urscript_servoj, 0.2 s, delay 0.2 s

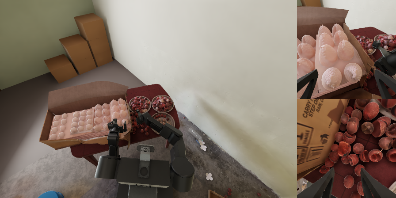R joints -53 4 67 -75 -59 -21 73, 482 101 93, 14 37 -92, 64 -74 -20, 46. L joints 7 -8 7 142 9 3 -80, 364 247 284, 93 2 -36, 3 -100 1, 99. Camera -110 -20 1204, 63 4 -78, 7 -100 1
servoj([-0.9332, 0.0668, 1.1627, -1.3085, -1.0365, -0.3697, 1.2669]) # right
rq_move(137) # right
servoj([0.1146, -0.1452, 0.1199, 2.4757, 0.1649, 0.0568, -1.3934]) # left
rq_move(2) # left

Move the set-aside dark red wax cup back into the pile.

servoj([-0.9795, 0.2446, 1.1470, -1.5575, -1.0647, -0.4540, 1.3511]) # right
rq_move(138) # right
